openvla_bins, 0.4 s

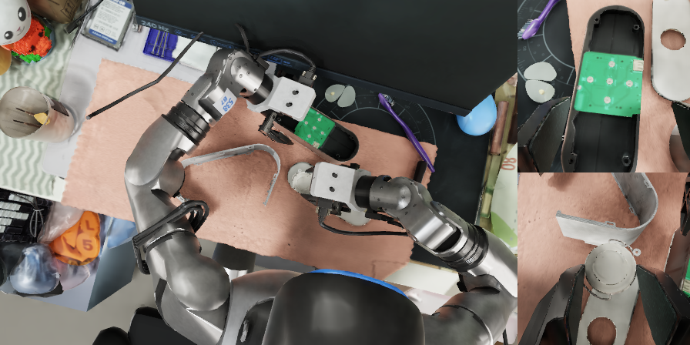R 85 19 662, -70 -9 71, 20 -98 7, 36. L 70 -89 680, 64 38 67, -46 88 -6, 73. Camera 765, 0 -6 -100

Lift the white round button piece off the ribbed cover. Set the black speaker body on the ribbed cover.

142 65 136 127 127 131 96 69 171 132 128 175 37 230
